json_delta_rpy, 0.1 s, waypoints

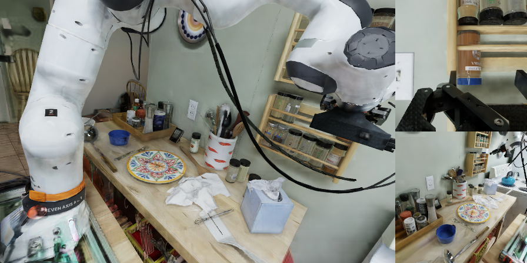R 633 -448 427, 90 5 -44, -6 100 -2, 76. Camera -77 -514 521, 69 62 -37, 71 -68 18

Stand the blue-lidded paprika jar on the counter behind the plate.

{"arm": {"position": {"x": 29.1, "y": -7.5, "z": 37.4}, "rotation": {"roll": 0.9, "pitch": -6.5, "yaw": 1.8}}}
